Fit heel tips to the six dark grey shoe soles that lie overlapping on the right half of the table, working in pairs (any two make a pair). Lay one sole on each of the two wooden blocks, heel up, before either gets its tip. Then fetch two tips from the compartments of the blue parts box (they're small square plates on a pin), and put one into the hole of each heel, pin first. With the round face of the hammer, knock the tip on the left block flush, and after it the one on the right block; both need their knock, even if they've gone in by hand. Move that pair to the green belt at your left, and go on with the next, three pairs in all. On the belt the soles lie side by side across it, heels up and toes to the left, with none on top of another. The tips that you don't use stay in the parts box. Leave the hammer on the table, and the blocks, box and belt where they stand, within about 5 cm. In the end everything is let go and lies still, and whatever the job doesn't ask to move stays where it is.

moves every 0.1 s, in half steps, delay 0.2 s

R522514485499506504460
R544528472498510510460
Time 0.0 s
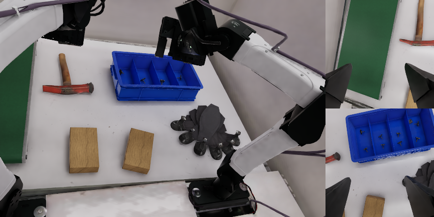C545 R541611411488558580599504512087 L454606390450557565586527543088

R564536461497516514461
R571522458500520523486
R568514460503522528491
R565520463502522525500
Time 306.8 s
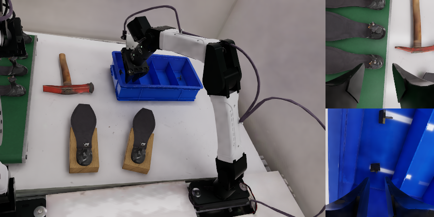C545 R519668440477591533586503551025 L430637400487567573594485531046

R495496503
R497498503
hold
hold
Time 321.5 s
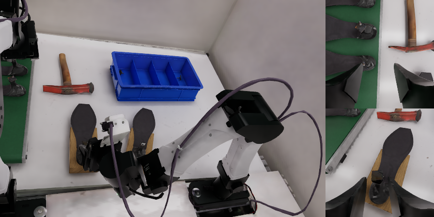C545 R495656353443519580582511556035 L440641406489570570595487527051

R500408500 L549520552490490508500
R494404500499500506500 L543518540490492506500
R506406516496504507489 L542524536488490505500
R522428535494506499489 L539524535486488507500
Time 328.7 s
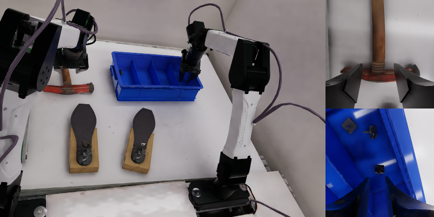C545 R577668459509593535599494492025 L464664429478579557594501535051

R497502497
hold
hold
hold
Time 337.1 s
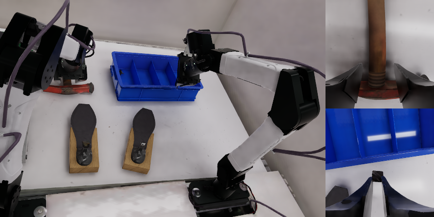C545 R561649429490575565599498517015 L464677429479579557594500535051

R479472451527490499490 L500518492
R478468455531490502490 L500516492
R481474454530492504490 L499510496
R478482432531490502490 L499508498
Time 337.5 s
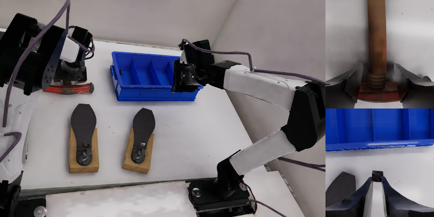C545 R556647418484569571597496526015 L464678429479579557594500535051

R480478447526492505490 L499506498
R481474454527496507490 L501506496
R483476452527496507490 L501506496
R480484435529494507490 L501504496
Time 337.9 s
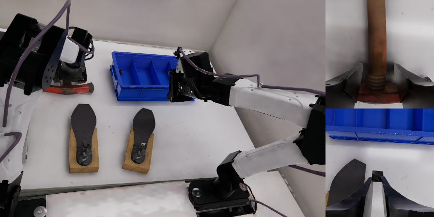C545 R552646407476562575593494535015 L464679429479579558594500535051

R484482448525496506490 L499504496
R487480453526498511490 L499504496
R485480453526500511490 L499504496
R481484435526496511490 L499504496
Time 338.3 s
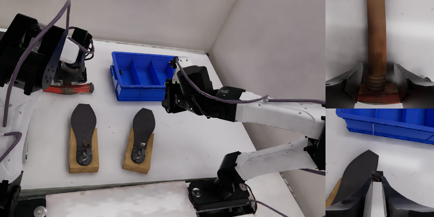C545 R547645396468555577590492543015 L464679429479579558594500535051

R486482451522498510490 L499502496
R489480456524500512490 L499502496
R489482454524500512490 L499502496
R483484438526496513490 L499502496
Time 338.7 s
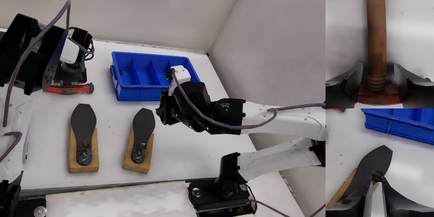C545 R542644385460548578586490550015 L464679429479579558594500535051

R487484453521500514490 L501502496
R490484458523502516490 L501502496
R490488458523500516490 L501502496
R488492449525496515490 L499502496
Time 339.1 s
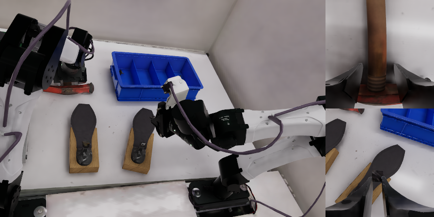C545 R537642375451540578582489557015 L464679429479579558594500535051

R491494463520498511490 L499502496
R498506483516506510490 L499502496
R503516495512510509490
R505526495511510507490
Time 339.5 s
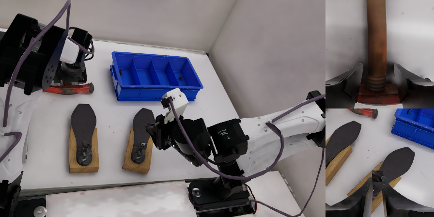C545 R534643366444531577577487562015 L464679429479579557594500535051

R504524493509508506490
R505516497506508508490
R504512499506508510490
R508512500506508508490
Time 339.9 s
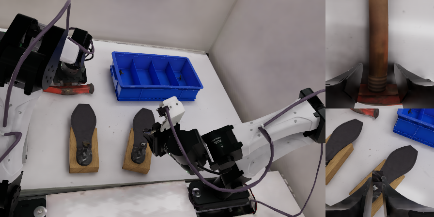C545 R533647363444530577577486562015 L464679429479579557594500535051

R506514500506506508490
R507514498507506506490
R508510502507506506490
R509506504507508506490
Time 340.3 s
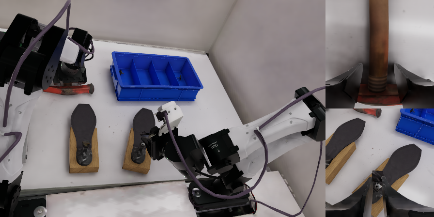C545 R532649362443529577577487562015 L464680429479579557594500535051

R513502507507508506490
R514500510505508503490
R514500510505508503490
R514500510506508501490
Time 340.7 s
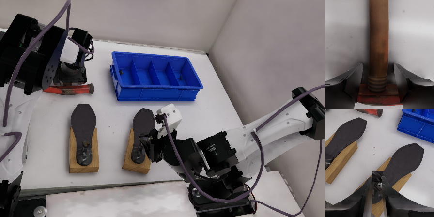C545 R532649361443528577577488562015 L464680429479579557594500535051

R513500507506506501490
R509500504
R505500503
R501498502
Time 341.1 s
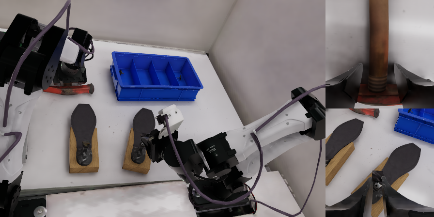C545 R533650362445526579579487560015 L464680429479579557594500535051

hold
hold
hold
hold
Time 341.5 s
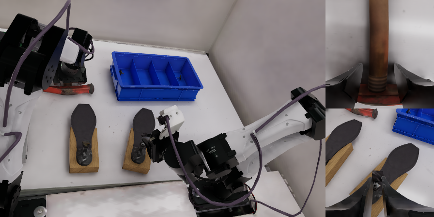C545 R534650362445525580580487559015 L464680429479579557594500535051

R501504496
R503508495
R504512491
R504512493
R503510497
R504510499
R504510501
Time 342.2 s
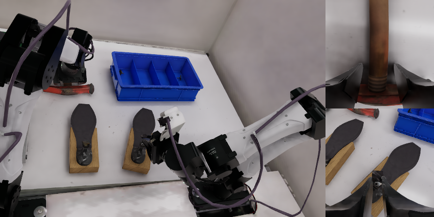C545 R534650361444525579579488560015 L464680429479579557594500535051

R504508501
R504508499
R502508499
R502508499
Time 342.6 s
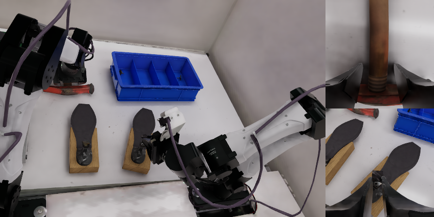C545 R534650362444525579580489559015 L464680429479579557594500535051

R502506500
hold
hold
hold
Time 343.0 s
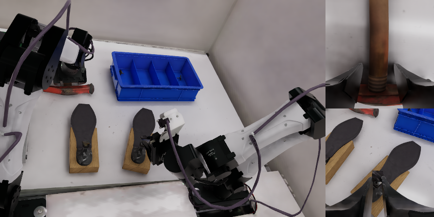C545 R534651361445525579580488559015 L464680429479579557594500535051

R502506500
R504514499
R502518499
R499518498
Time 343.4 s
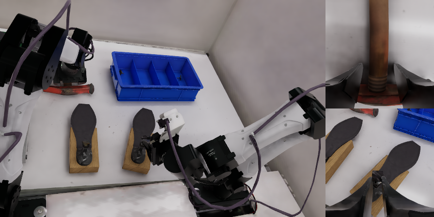C545 R534652362445526580579486559015 L464680429479579557594500535051

R495510497499500506490
R493508496498500508490
R493512494496500507490
R493512494497500505490
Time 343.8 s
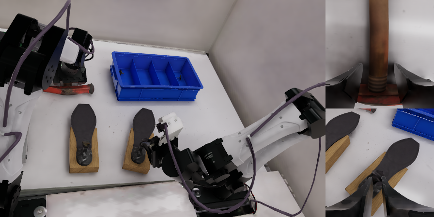C545 R535655362446525580579485559015 L464680429479579557594500535051

R493512494495498503490
R493512494495496503490
R493508494495496503490
R493508494496496501490
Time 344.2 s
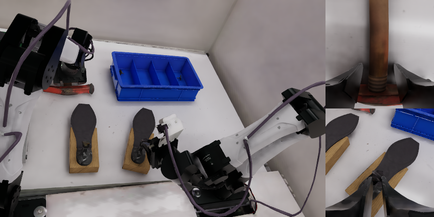C545 R535655362447523581581486557015 L464680429479579557594500535051

R493508494494494499490
R493508494494494499490
R493508494496494499490
R495508495496496499490
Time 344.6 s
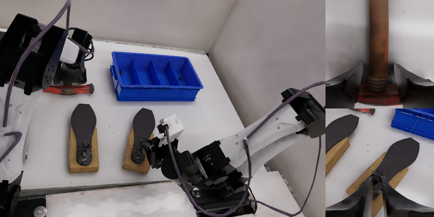C545 R535655362446523581581487557015 L464680429479579557594500535051

R497504497
hold
hold
hold
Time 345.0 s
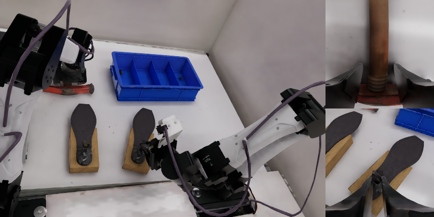C545 R534656361445525579580488559015 L464680429479579557594500535051

R500498500500500498522 L500498500500498500460
R500498500500500500522 L500498500500498500460
R500498500500500500520 L500498500500498500460
R500494502 L500498502500498500474
R500494502 L500498502500498500474
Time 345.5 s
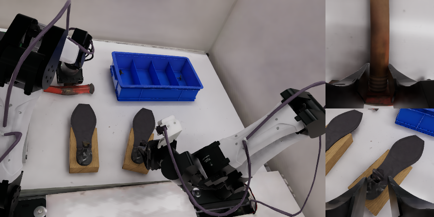C545 R534657361444526579579487560036 L464680428479579557594501534027

R500492502 L500498502500498500474
R500494500
R500444502 L500468500
R500396502 L500438498500500502490
R512374526494508500500 L506412491504508516490
R531384547486514497500 L511386488511516530490
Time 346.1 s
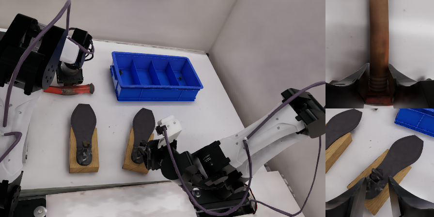C545 R534653361444526579579487560036 L464680427478581555594501535027

R558442573482518483500 L517372492518522536490
R567490577478516474500 L518358501525524538490
R564508572473514475500 L512354511533522533490
R540510543478506482500 L499372520532512527490
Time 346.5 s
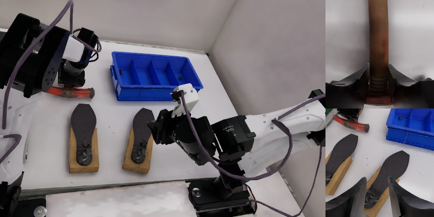C545 R540636372455533583587493550036 L467673421474581553596516523027

R536500538476504490500 L495378519533512525490
R535496540473504491500 L497378518532512527490
R545488557470508494500 L503372513534516529490
R535486542476506496500 L506374518535514523490
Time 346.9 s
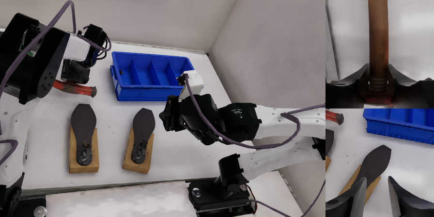C545 R548637382465545582591493542036 L468666419470576557595526516027

R533488533476500498500 L508370518538514522490
R536492530474498497500 L506370518540514523490
R551488544471504499500 L507368514541516525490
R541484535479502501500 L508376518540512521490
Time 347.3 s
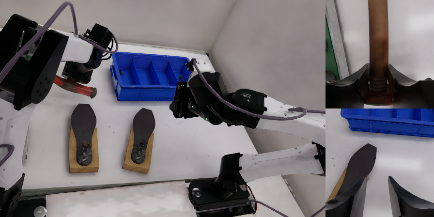C545 R557636390475556578594496534036 L469659417468572562593535507027

R536486528479498501500 L510372517542514521490
R541488527480496499500 L511372515545514520490
R555486537478500498500 L511370505546516522490
R542486531482498499500 L508376508543512519490
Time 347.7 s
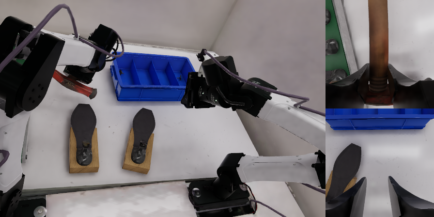C545 R565635396480564574596498527036 L471654414469567567590543500027

R539492524482494499500 L510374509545512518490
R543494525480494499500 L513376507545512518490
R558490533480498499500 L513378497546514520490
R544488528485498500500 L512384501544510515490
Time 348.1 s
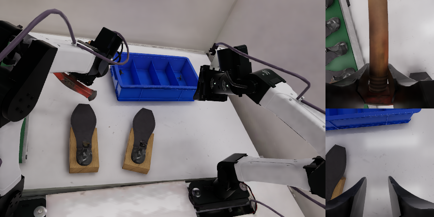C545 R576635401487572568598499521036 L473649411470561573586551492027

R541488525485494500500 L515382500546510516490
R545490524485494500500 L513382499545508518490
R561488534484500500500 L515384489546510520490
R550488529487498501500 L512390495544508515490
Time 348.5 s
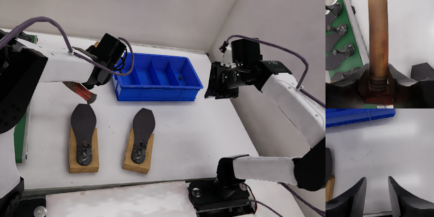C545 R586635406492579561599499515036 L476645406473555579579559486027

R549490527487496503500 L512390493544508513490
R553490528485496502500 L511390488544506513490
R565488535483500502500 L516390479545508518490
R552490530487500501500 L514396485542506513490
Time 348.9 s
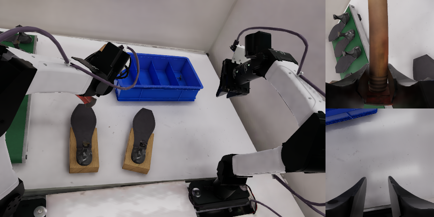C545 R597634410496585553600499509036 L479642401476549584571568481027

R523492516493494502500 L517394473544508515490
R499492504499490504500 L521394460545510518490
R491488504503490505500 L516400461544508515490
R490488508505492503500 L522400454544510515490
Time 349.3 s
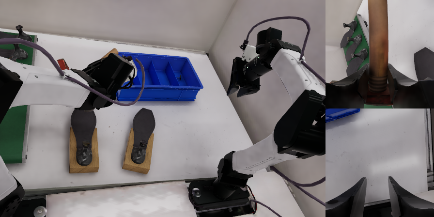C545 R606634413499588547600498505036 L483639395480541589559577478027

R491486510505492503500 L521400452544508515490
R491486510505494503500 L516408454540506512490
R493488511505494503500 L520410445540508514490
R494494507 L517410442540506514490
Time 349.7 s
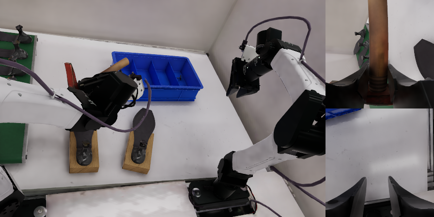C545 R605634413497588547600499507036 L490635385489532594544586476027

R497500503 L511416447536504511490
L515418442534506511490
L510420445533502508490
L511426443533502508490
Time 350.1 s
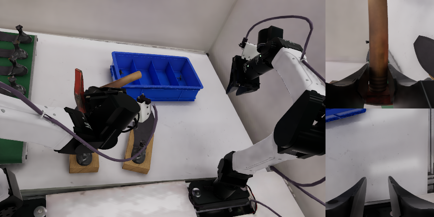C545 R604633414495588548600500509036 L495632376497523597530593479027

L502434461526498503490
L493438469523494498490
L490438473522494495490
L496442468520496495490
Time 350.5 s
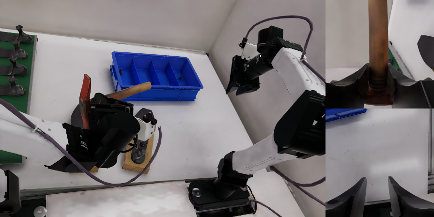C545 R604633414495588548600500510036 L499629369502516599518597484027

L497448470518498494490
L496450476514496493490
L493454480514494493490
L493456480512494493490
